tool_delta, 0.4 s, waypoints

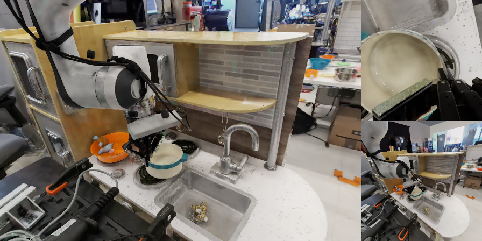R -130 422 530, 0 100 -3, -83 -1 -56, 3. Camera 502, -3 47 88, 100 6 0

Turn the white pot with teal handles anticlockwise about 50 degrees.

R508519496502498461497
